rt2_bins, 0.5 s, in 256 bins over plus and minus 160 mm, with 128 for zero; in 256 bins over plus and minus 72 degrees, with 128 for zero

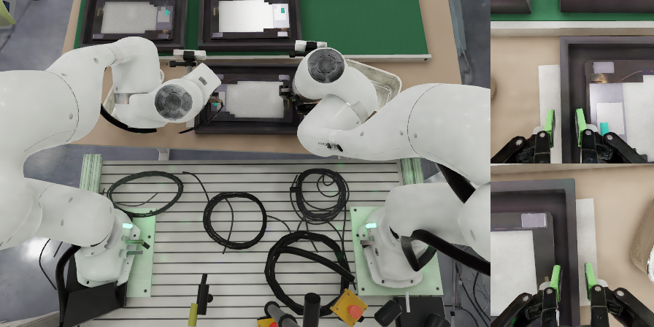R 355 -147 40, 31 -1 -95, -1 -100 1, 26. L 357 144 36, 50 -1 -87, -2 -100 0, 24. Camera -144 10 973, 31 0 -95, 0 -100 0

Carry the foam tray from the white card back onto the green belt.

0 128 128 127 128 128 127 255 128 128 128 128 128 128 254
